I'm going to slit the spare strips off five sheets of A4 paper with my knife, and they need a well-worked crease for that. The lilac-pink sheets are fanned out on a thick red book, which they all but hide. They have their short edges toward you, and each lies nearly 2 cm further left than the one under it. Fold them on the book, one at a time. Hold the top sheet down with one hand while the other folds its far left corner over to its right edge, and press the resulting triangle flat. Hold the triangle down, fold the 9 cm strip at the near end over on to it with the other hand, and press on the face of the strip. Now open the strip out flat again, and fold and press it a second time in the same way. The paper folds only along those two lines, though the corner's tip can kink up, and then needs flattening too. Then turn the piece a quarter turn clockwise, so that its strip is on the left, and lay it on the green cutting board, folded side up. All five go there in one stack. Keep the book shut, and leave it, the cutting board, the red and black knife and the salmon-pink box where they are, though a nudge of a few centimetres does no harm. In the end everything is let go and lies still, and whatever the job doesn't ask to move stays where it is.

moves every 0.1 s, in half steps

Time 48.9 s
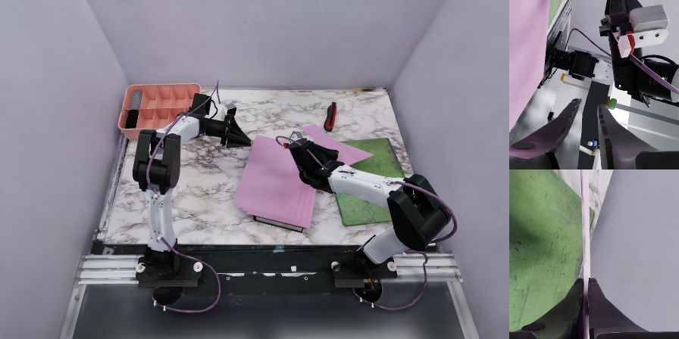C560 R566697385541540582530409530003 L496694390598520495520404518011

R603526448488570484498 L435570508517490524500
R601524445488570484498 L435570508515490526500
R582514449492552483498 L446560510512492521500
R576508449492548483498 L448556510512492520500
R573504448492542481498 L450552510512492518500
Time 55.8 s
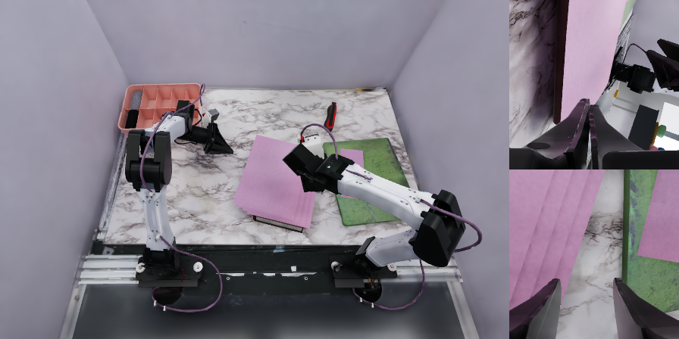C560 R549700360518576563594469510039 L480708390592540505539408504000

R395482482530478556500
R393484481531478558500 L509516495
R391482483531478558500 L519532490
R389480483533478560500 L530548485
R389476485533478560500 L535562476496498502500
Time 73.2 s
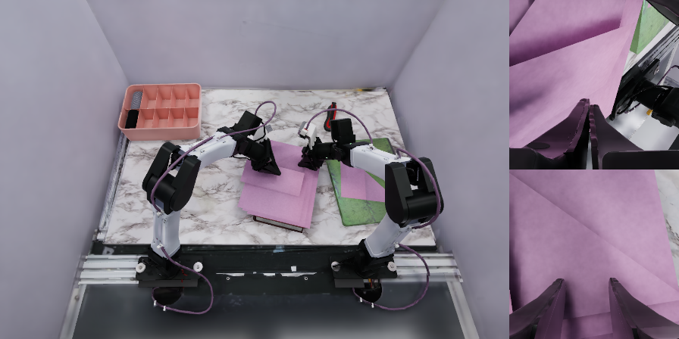C560 R540717388426559533542502591032 L522710370574567502567426498000

R511550477481504490500 L498550516493484521500
R511548479483504490500 L485556522492484519500
R511548477483504490500 L487554523492486515500
R511550477481504490500 L484546518496486516500
R511548477483504490500 L480536518500486516500
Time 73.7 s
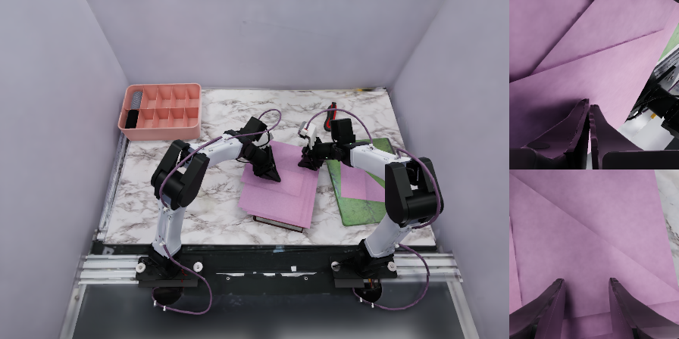C560 R540717388426559533542502591032 L521719369568573498573432504000

R511548477483504490500 L476536517502488518500
R511550477481504490500 L476538515502488518500
R511550477481504490500 L472542513500488520500
R511550477481504490500 L470548513499488522500
R511548477483504490500 L467554510499488524500
R511548477483504490500 L465558508497486526500
R511548477481504490500 L461564508497486528500
R511548477481504490500 L459568507497486530500
R511548477483504490500 L459570505497486530500
R511548477481504490500 L459570505497486530500
R511548477481504490500 L459570505497486530500
R511548477483504490500 L459570505497486530500
R511548477483504490500 L459570505497486530500
R511548477483504490500 L459570505497486530500
R511548477483504490500 L459570505497486530500
R511550477481504490500 L459570505497486530500
R511548477481504490500 L457570505497486530500
R511548477483504490500 L459570505497486530500
R511548477483504490500 L459570505497486530500
R511548477481504490500 L459570505497486530500
R511548477481504490500 L479532504498494516500
R511548477483504490500 L500494502500500500500
R511548477483504490500 L500476502
R511548477483504490500 L498460504
R511550477481504490500 L472460515503498490500
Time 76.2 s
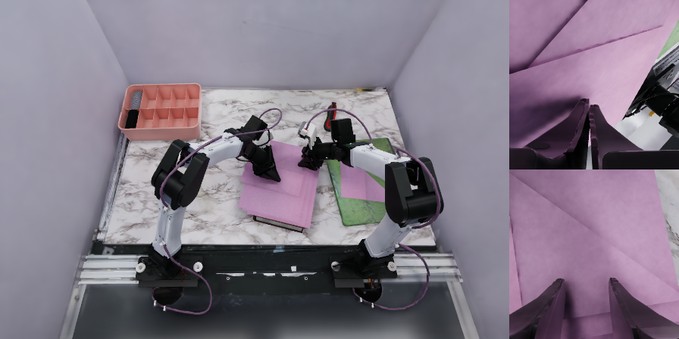C560 R540717388426559533542502591032 L521717368568573496574433506000

R511550477481504490500 L444464528507498479500
R511548477481504490500 L426472534507496473500
R511548477481504490500 L411472538512496467500
R511548477481504490500 L419466537517498462500
R511550477481504490500 L432458532521502458500
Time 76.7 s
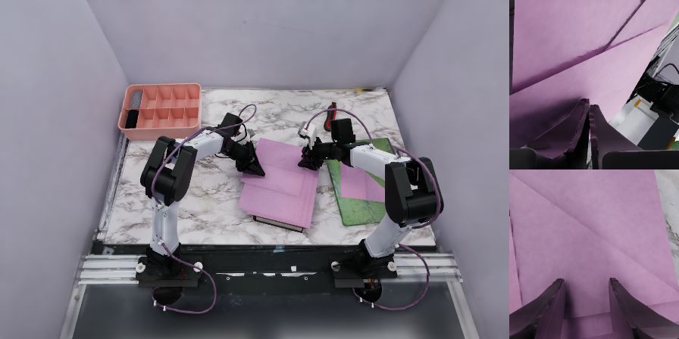C560 R540717388426559533542502591032 L506718374577564497563424512000

R511550477481504490500 L430456534521502456500
R511548477481504490500 L428458534521502456500
R511548477481504490500 L428462530521504460500
R511548477483504490500 L427482526518504468500
R511548477481504490500 L427504520513506473500
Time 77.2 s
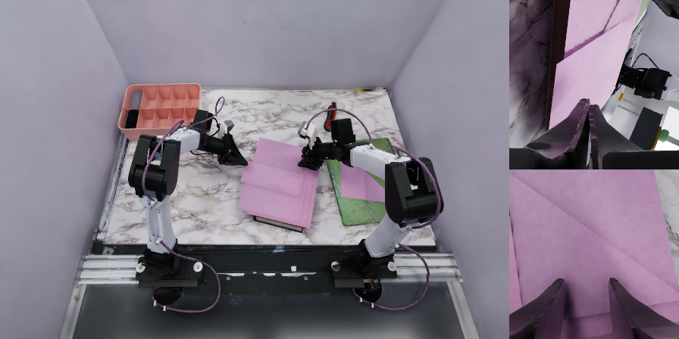C560 R540717388426559533542502591032 L493713381589546503546412508000

R511550477481504490500 L432520514509506479500
R511548477481504490500 L455542505504504486500
R511548477481504490500 L482548500505504491500
R511548477481504490500 L505550495507504495500
R511548477481504490500 L513556491506504497500
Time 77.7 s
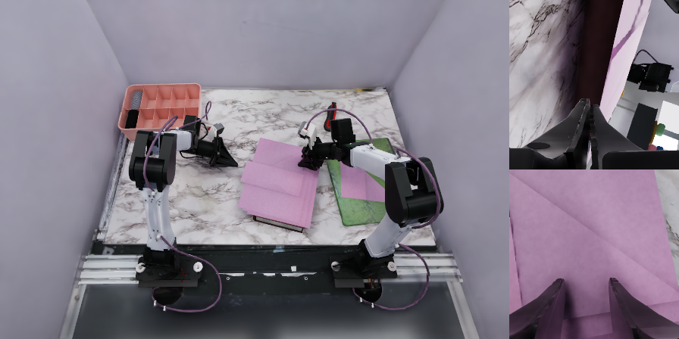C560 R540717388426559533542502591032 L484721384592539504539408506000

R511548477481504490500 L538546482504504496500
R511548477481504490500 L561532475
R511550477481504490500 L555512480
R511548477481504490500 L537500492
R511548477481504490500 L511490509504494500500
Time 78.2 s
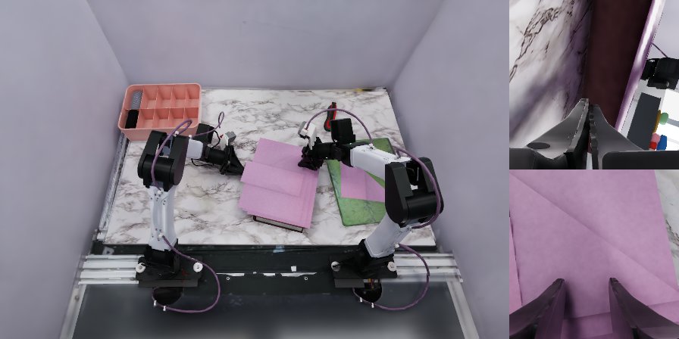C560 R540717388426559533542502591032 L493726379593537499537407503000

R511548477481504490500 L494486513504492500500
R511548477481504490500 L493478507502492502500
R511548477481504490500 L493468507504492502500
R511548477481504490500 L493456507504494502500
R511550477481504490500 L493442507506494503500
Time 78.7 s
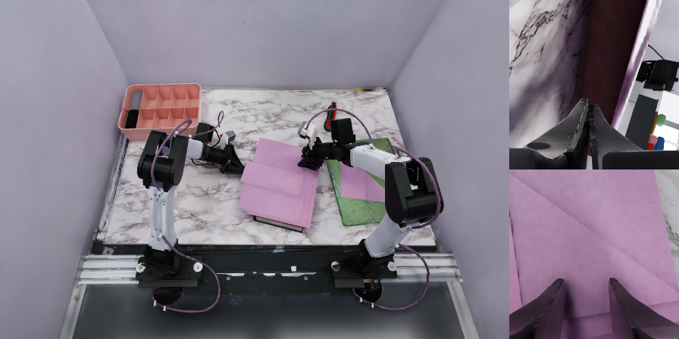C560 R540717388426559533542502591032 L494726380593537499537407504000

R511550477481504490500 L494426497506494503500
R511548477481504490500 L499416492506494503500
R511548477481504490500 L499412476506494503500
R511548477481504490500 L499420460504494502500
R511550477481504490500 L495440439500494504500
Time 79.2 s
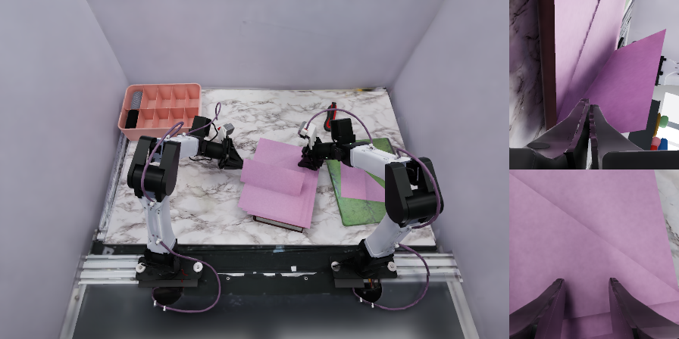C560 R540717388426559533542502591032 L493713378593536501536407501000

R511548477481504490500 L494456429497496506500
R511548477481504490500 L489476424497498508500
R511548477481504490500 L485488426499498510500
R511548477483504490500 L479506425499498510500
R511548477481504490500 L478520427503500510500
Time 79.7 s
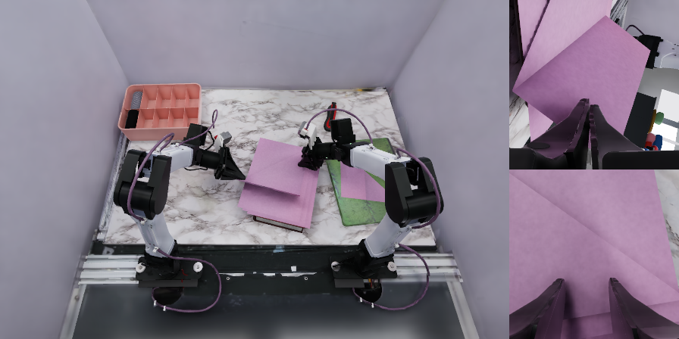C560 R540717388426559533542502591032 L491708363593537499537407504000

R511550477481504490500 L478538433505500511500
R511548477481504490500 L475550439507500509500
R511548477481504490500 L475556457507500507500
R511550477481504490500 L477554473511498505500
R511550477481504490500 L459532505516498504500
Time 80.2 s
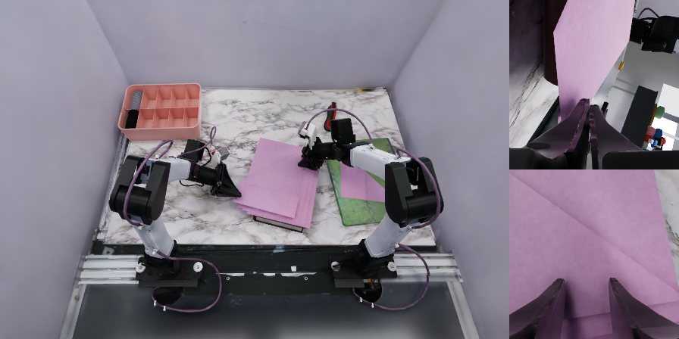C560 R540717388426559533542502591032 L488715352592539497540408505000

R511550477481504490500 L443520520512496503500
R511548477481504490500 L435512525507498505500
R511548477481504490500 L452502517
R511550477481504490500 L470510500
R511548477481504490500 L481522490
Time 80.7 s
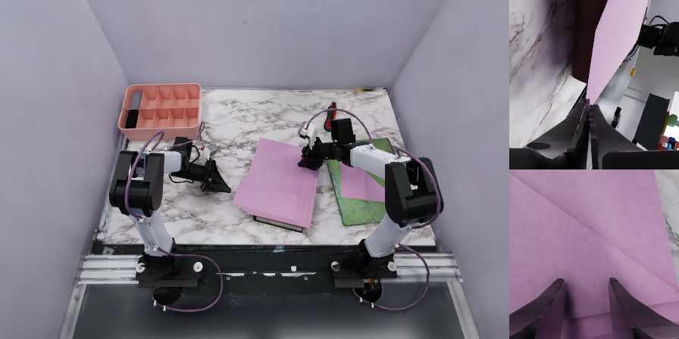C560 R540717388426559533542502591032 L479718357591542500542409501000

R511550477481504490500 L485526488
R511550477481504490500 L491524495
R511550477481504490500 L496516498
R511548477481504490500 L500516498
R511548477483504490500 L502518496
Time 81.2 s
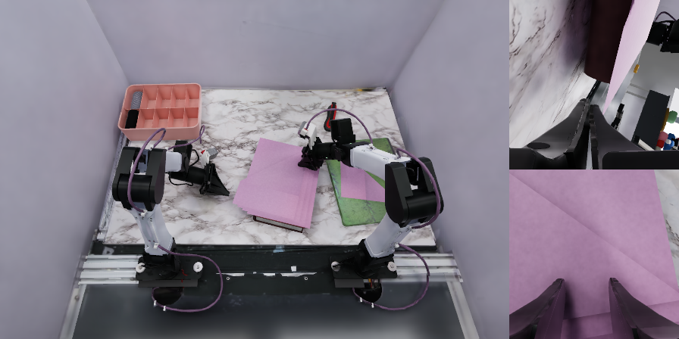C560 R540717388426559533542502591032 L478722356591542499542409502000

R511548477481504490500 L502520496
R511548477481504490500 L503522492
R511550477481504490500 L503518490
R511550477481504490500 L501514488
R511548477481504490500 L501508490
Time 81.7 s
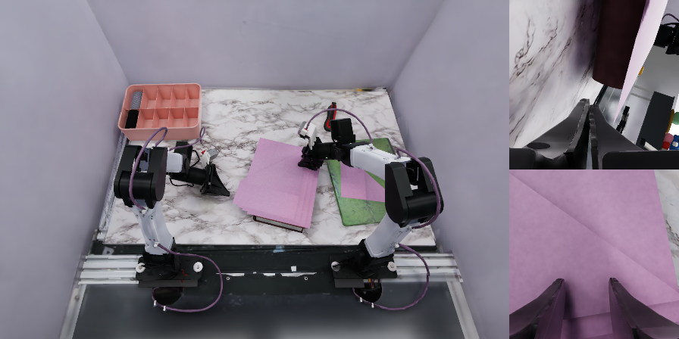C560 R540717388426559533542502591032 L478724357591542500542409500000

R511548477481504490500 L501506488
R511548477481504490500 L501506488494498497500
R511548477481504490500 L501506488494498497500
R511550477481504490500 L501504490
R511548477481504490500 L501500494
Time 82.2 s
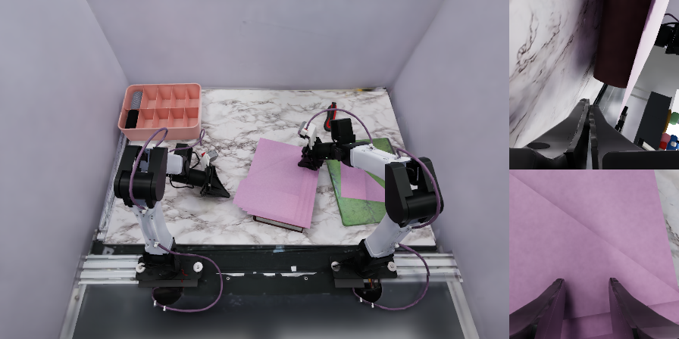C560 R540717388426559533542502591032 L478725356591541500541409501000

R511548477481504490500
R511548477481504490500
R511550477481504490500
R511550477481504490500
R511548477481504490500 L527504493
R511548477481504490500 L554506486
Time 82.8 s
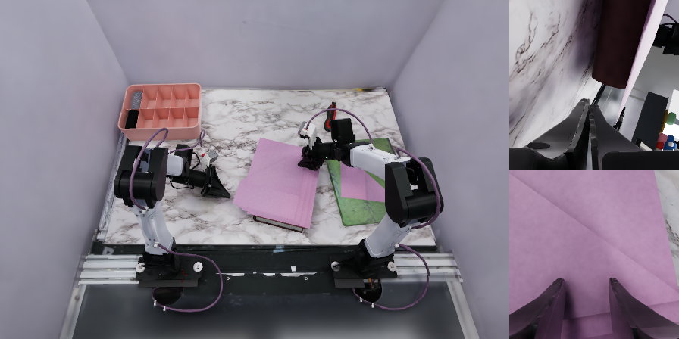C560 R540717388426559533542502591032 L479726355591540499540409503000

R511550477481504490500 L552502488
R511548477481504490500 L534490504506500503500
R511548477481504490500 L509480527512494503500
R511548477481504490500 L497476530514494504500
R511548477481504490500 L497468526514494504500
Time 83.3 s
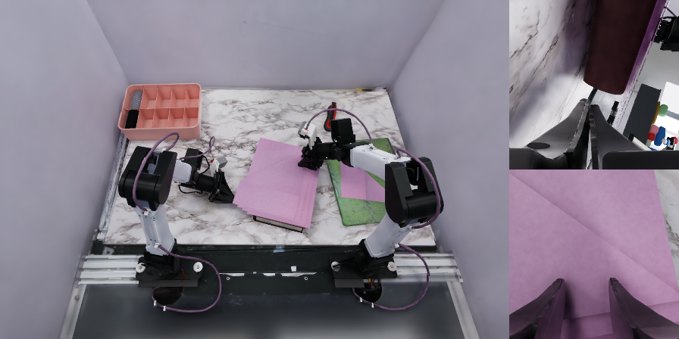C560 R540717388426559533542502591032 L486726351592539495540408506000

R511548477483504490500 L495460524514496504500
R511550477481504490500 L495452524512496503500
R511550477481504490500 L495446522509496505500
R511550477481504490500 L503436529507496505500
R511550477481504490500 L508428535507496505500
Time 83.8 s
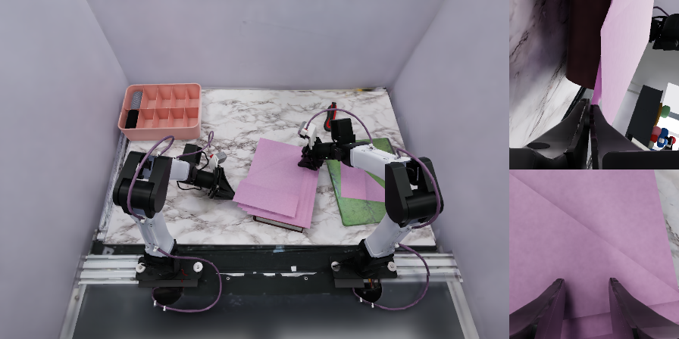C560 R540717388426559533542502591032 L486721352592539496539408504000

R511548477481504490500 L517426546507496505500
R511548477481504490500 L524428553507496507500
R511550477481504490500 L529440560505494509500
R511548477481504490500 L533448564505494511500
R511548477481504490500 L532466570503492512500
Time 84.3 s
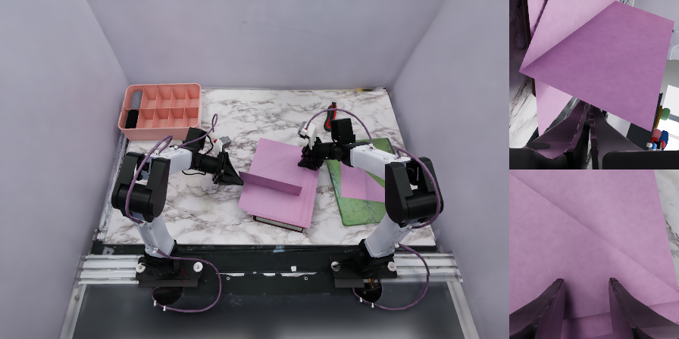C560 R540717388426559533542502591032 L491708361592539498539408502000

R511548477483504490500 L532484574503490512500
R511548477483504490500 L536510571500490514500
R511550477481504490500 L541528565498490514500
R511550477481504490500 L562522552505490523500
R511548477481504490500 L580512542512490534500
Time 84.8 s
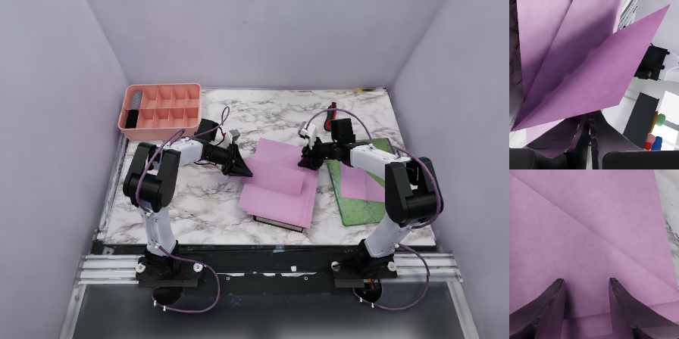C560 R540717388426559533542502591032 L499711369590544497545411507000

R511550477481504490500 L565500534515490530500
R511550477481504490500 L567496534516488534500
R511548477481504490500 L565504534514484538500
R511550477481504490500 L548506536512482534500
R511550477481504490500 L561508527512484538500
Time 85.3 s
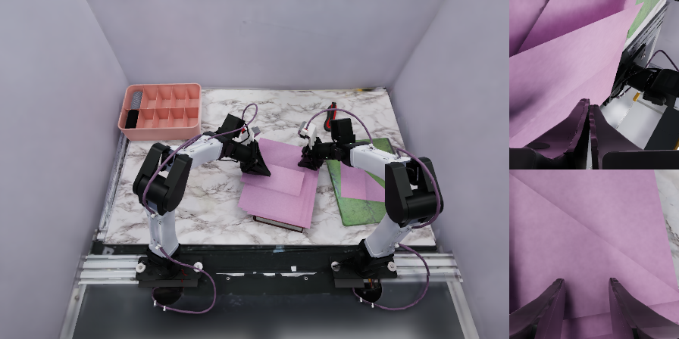C560 R540717388426559533542502591032 L514710369581558499558419501000

R511548477481504490500 L564514524509484543500
R511548477481504490500 L549512530510484537500
R511550477481504490500 L527526527507486529500
R511550477481504490500 L497544526499486524500
R511548477483504490500 L486550531498486520500
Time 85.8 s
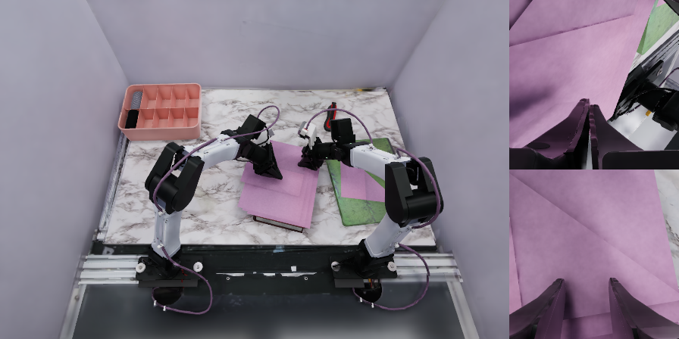C560 R540717388426559533542502591032 L522714368572570500570428503000

R511550477481504490500 L488548531498488518500
R511550477481504490500 L485538528502490518500
R511550477481504490500 L481530526504490519500
R511548477481504490500 L477536524506490521500
R511548477481504490500 L475536523506490521500
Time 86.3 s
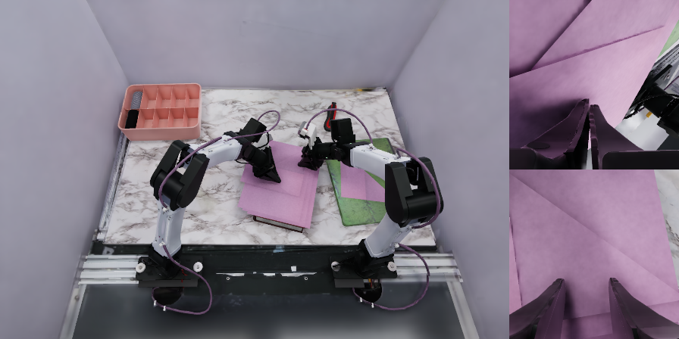C560 R540717388426559533542502591032 L521719368569572497572431507000

R511550477481504490500 L473542521503490523500
R511548477483504490500 L470548519503490525500
R511548477481504490500 L468552518503490527500
R511550477481504490500 L464558516503490529500
R511548477481504490500 L462562516500490530500
R511548477481504490500 L458568513500490532500
R511548477483504490500 L458568513500490534500
R511548477481504490500 L458568513500490532500
R511550477481504490500 L458568513500490532500
R511548477481504490500 L458568513500490532500
R511548477481504490500 L458568513500490532500
R511548477481504490500 L458568513500490532500
R511548477483504490500 L458568513500490532500
R511550477481504490500 L458568513500490532500
R511550477481504490500 L458568513500490532500
R511548477481504490500 L469550510501492524500
R511548477481504490500 L479530508500496516500
R511548477481504490500 L490512503501498508500
R511548477481504490500 L500496502500500502500
R511548477481504490500 L500470502
R511548477481504490500 L498444504
R511548477481504490500 L469442508503500490514
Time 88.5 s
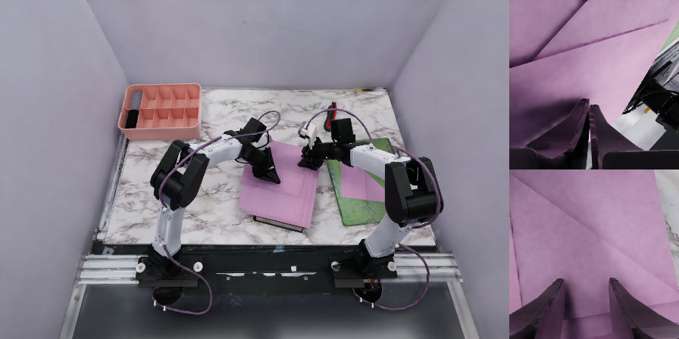C560 R539717388426559532542502591032 L521718366569573494573432509001

R511548477481504490500 L442444517509502475510
R511550477481504490500 L429452518512502469509
R511548477483504490500 L417456522517504462508
R511548477481504490500 L423452523523508456509
R511548477481504490500 L436452517525512457507
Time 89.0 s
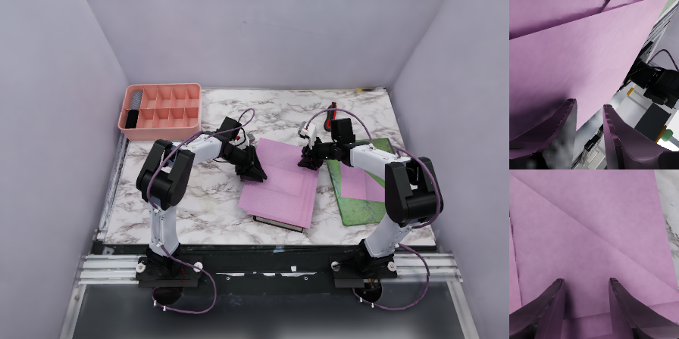C560 R539717388426559532542502591032 L506716368580560493560421514019

R511548477481504490500 L432452516527512455511
R511550477481504490500 L430450516528512453510
R511550477481504490500 L434454512527512457507
R511548477481504490500 L428466516524512465511
R511548477481504490500 L426482515522512470511
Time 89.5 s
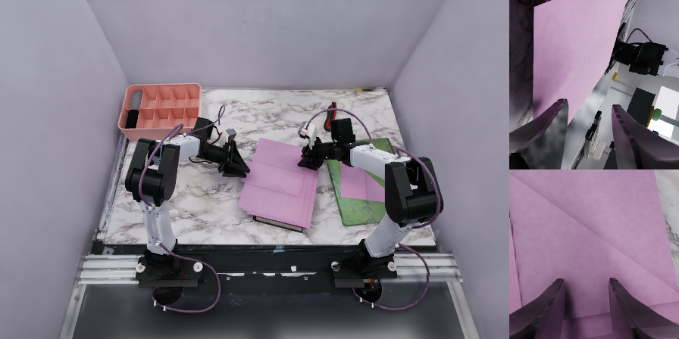C560 R539717388426559532542502591032 L492711371592539495540408507035

R511548477481504490500 L420500513515510476508
R511548477481504490500 L448528510512508483500
R511550477481504490500 L480546500509508491500
R511548477481504490500 L530536485511508495500
R511548477481504490500 L563524477510506497500
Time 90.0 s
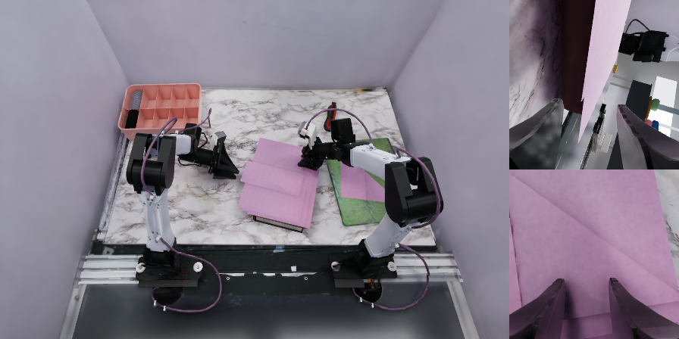C560 R539717388426559532542502591032 L484717372595532494532405504039

R511548477481504490500 L558510485508504497500
R511548477481504490500 L542492505510500497500
R511548477481504490500 L515474528516496498500
R511550477481504490500 L501472528514494500500
R511548477481504490500 L498464520512496501500
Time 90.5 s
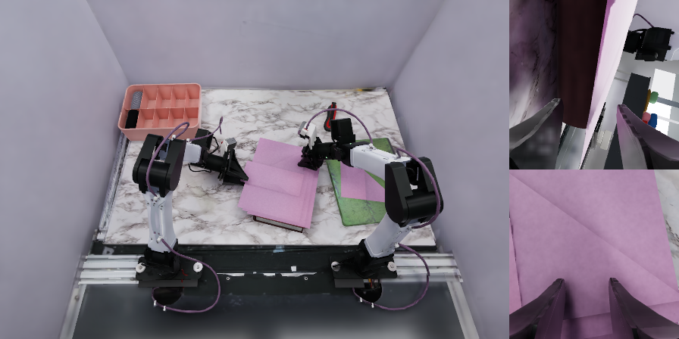C560 R539717388426559532542502591032 L493721368595531490531405505039

R511550477481504490500 L496456516512496501500
R511548477481504490500 L496442516512498501500
R511550477481504490500 L496432516512498501500
R511550477481504490500 L500428516510498501500
R511548477481504490500 L502428516512498501500
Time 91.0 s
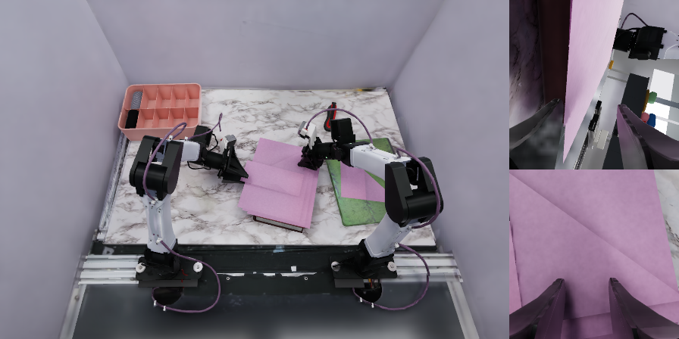C560 R539717388426559532542502591032 L493716368595531491531405505039

R511550477481504490500 L514430516512498501500
R511550477481504490500 L525430513512498501500
R511550475481504490500 L539436515512498501500
R511552475481504490500 L551442512514498500500
R509540479485502492500 L549446512516498500492
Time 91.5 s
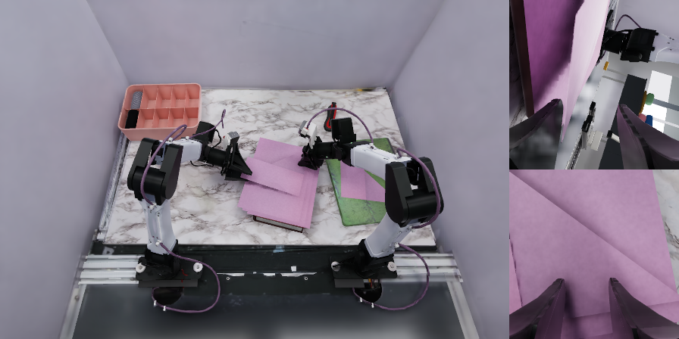C560 R540716389425558532541503591032 L496711368594532491532406507039

R506528483489502493500 L539448513516498498492
R501510490495502495500 L529450513516498498480
R498492496500500498500 L520454514516496500485
R498466496 L514458514516496500479
R498438496 L514460514516496500489
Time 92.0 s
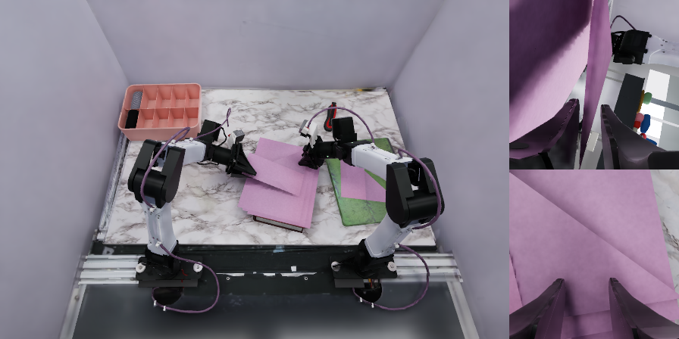C560 R540715389426559532542503591032 L500708368595531490531405506011

R498430496 L513464514518496500493
R505410491517502492500 L509466513516496502500
R511392491538504488500 L505468513516496502500
R515376490552504484508 L503464512516496502493
R518376486558504483508 L503460512514496502493
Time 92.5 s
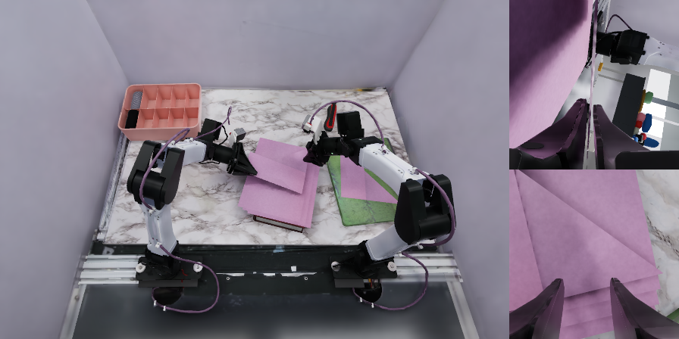C560 R542701385431560540544491590037 L501706368595530491530405505004

R522394484557504480510 L502448514514496504500
R524410485555506478505 L502442516512496503500
R524420487555508478508 L514438536504494498500
R521422488557508478505 L526440553499494494500
R517426490559508479508 L535442566493492489498
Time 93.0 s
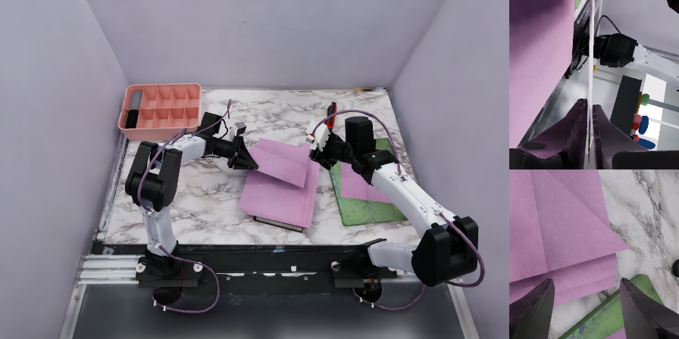C560 R547689380440556557542461582049 L503699372596528492529404506003

R515428494561510479505 L542450573489494487498
R510430497565510479508 L542462567484494486498
R510430501567510482505 L545462564482494484498
R508430503568512484507 L544458557484494482498
R507430505570512486500 L546452554486494480498
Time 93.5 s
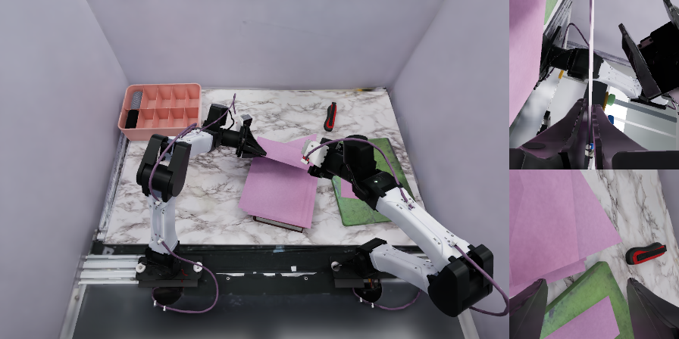C560 R548685374449547572534434567060 L510696381598520491521405522003

R506430503572512486507 L547452548488492480498
R506426503574514488505 L547452544490492481498
R506422501574514488508 L548452540490492479498
R504418500574514490505 L548454540490490479498
R506416497573514492507 L536458534496492483498
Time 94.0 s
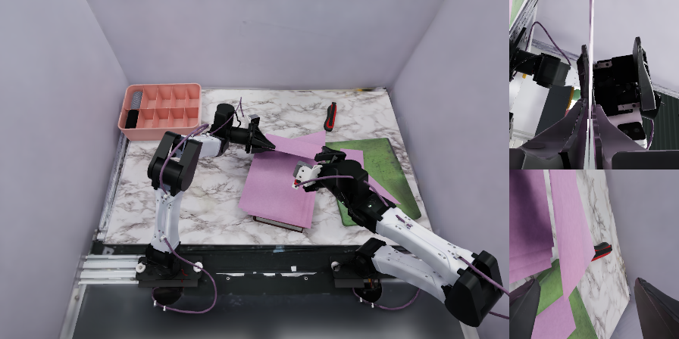C560 R547685370455531584521412544071 L517694385599510491513408537003

R509414495575514495500 L523458529503492488498
R507440507555514496509 L513458528511490491498
R506462519534514498507 L509462525513490493498
R500472536516514500505 L509468523513490493498
R493482543508512499500 L509472523513490495498
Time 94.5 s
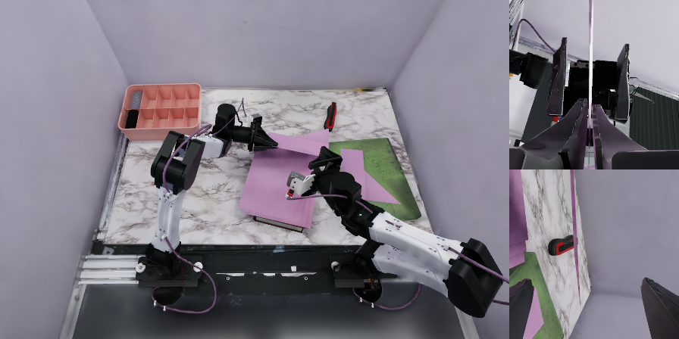C560 R547687371461523589509405528080 L518692386599507491510409539003

R490474549506512501500 L508476521513492495498
R483452556509512507500 L506484517510492497498
R483438562513512512500 L505492511506494499498
R483440560515512512500 L502500504
R488444547514510514500
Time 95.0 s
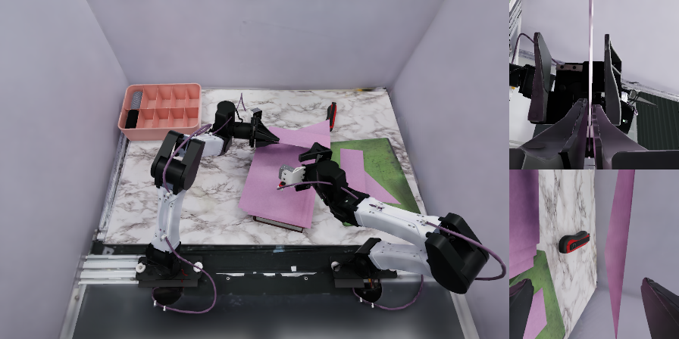C560 R545694379468535588501407537080 L519689389600505496506406534003

R489446541514508514486
R492444537516508514486
R489444539516506514490
R490448535514506514500
R490446533516506514500
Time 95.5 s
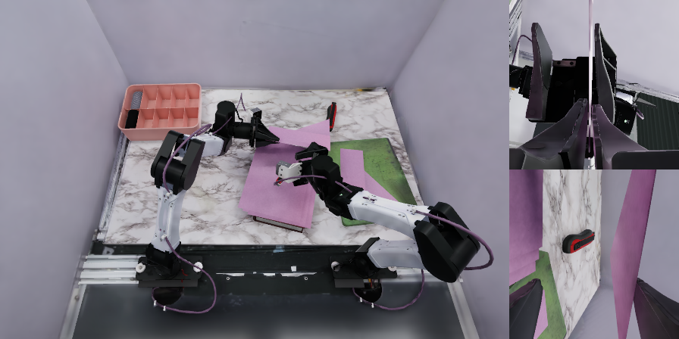C560 R544696382470538588499408539067 L519689390600505496506406534003

R488446533516506514482
R488450531516506514482
R491448527516504514469
R493458521513504514481
R494460517511502513469 L500500496
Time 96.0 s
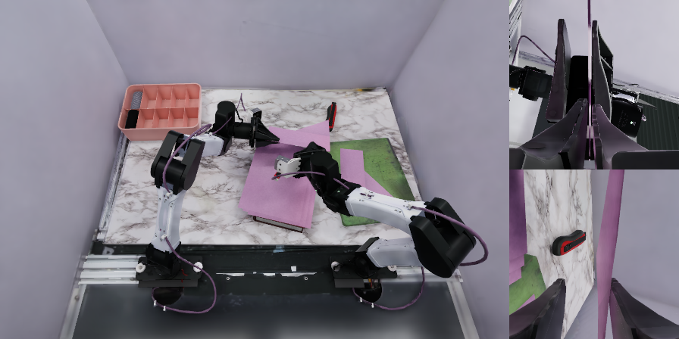C560 R543693385472534590501407536029 L519689390600506496507406535003

R495470511509502511480 L500498496
R495474511507502509474 L500498496
R495484507505500507486 L500496496
R495488505503500506494 L500496498
R496492504 L500496498
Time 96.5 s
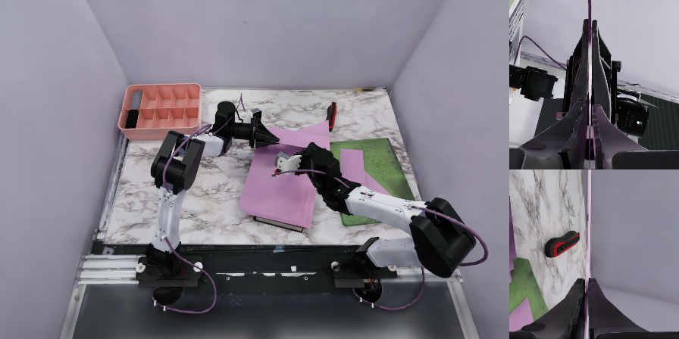C560 R543690387472531591504406533003 L519690389600506496507406534003

R494492503 L500496498
R494492503 L500496498
R494492503 L500496498
R496494504 L500496498
R496494502 L500496496
R496494502 L500496496
R496494502 L500496496
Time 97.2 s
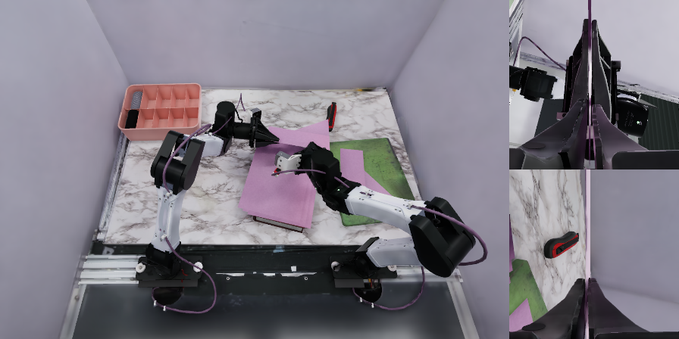C560 R543690387472530591505406533003 L519689390600506497506406534003

R496496502 L500498496
R496496502 L500498496
R496496502 L500498496
R498496500 L500498496
R498496500 L500498496
L500498496
L500498496
L500498496
L500498496
L500498496
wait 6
L500498498500502500522
L498498498500502500522
L492498501500500500525
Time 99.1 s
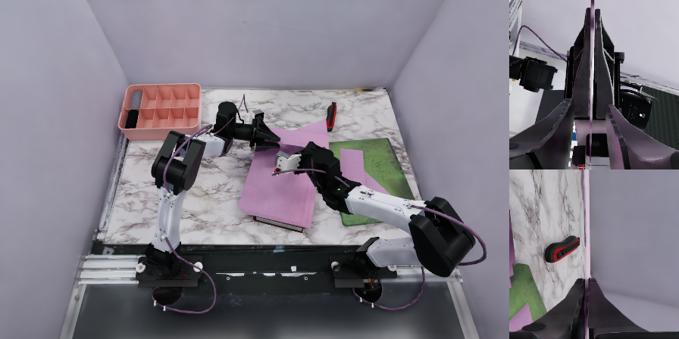C560 R542690387470530590506406533003 L520689386599505490508406534024

R506498501 L480500518500492502507
R520502498500516498498 L448500528500488502500
R535504496498528498498 L420502533500486502496
R543508493496536498498 L401506535500484502500
R552514486494548497498 L412522530503484508494
